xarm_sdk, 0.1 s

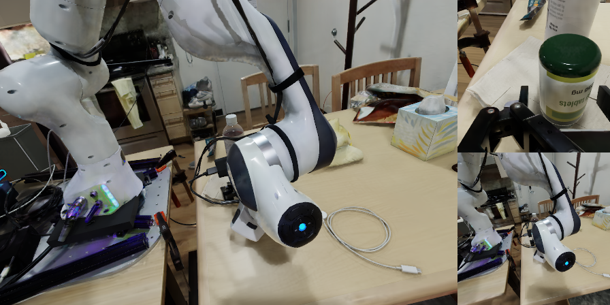R 356 -77 60, -10 89 -43, 99 11 -2, 74. Camera 298 -599 480, 6 85 -52, 97 -17 -17
arm.set_servo_cartesian([356.1, -77.4, 60.0, -178.0, -64.2, 94.4])
arm.set_gripper_position(713)

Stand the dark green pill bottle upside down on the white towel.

arm.set_servo_cartesian([357.6, -73.0, 67.0, -179.1, -65.1, 96.0])
arm.set_gripper_position(734)
